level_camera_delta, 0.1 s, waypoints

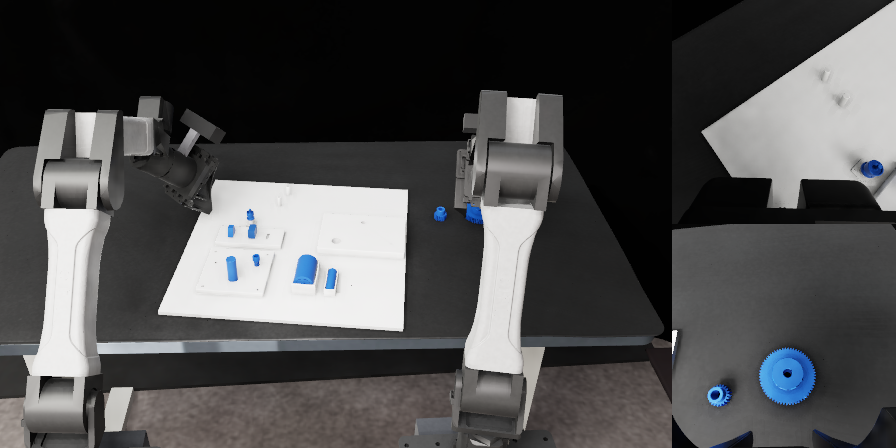R 254 732 1026, 9 74 67, 99 -1 -12, 51. L -242 757 1078, 52 71 48, 67 1 -74, 0. Camera 776, 0 59 81, 100 0 0

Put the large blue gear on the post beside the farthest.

R502479511506503501501 L504507498501503499500
